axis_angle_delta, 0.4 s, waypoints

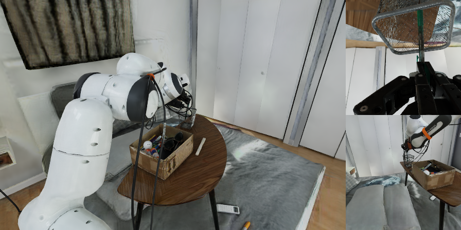R 813 180 158, 66 -6 -75, 9 100 1, 8. Camera -52 -343 590, 72 53 -45, 57 -82 -5

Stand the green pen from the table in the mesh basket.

position: -0.4 0.4 -2.1; rotation: 0.62 -0.64 0.47 1.4; gripper: 0.0
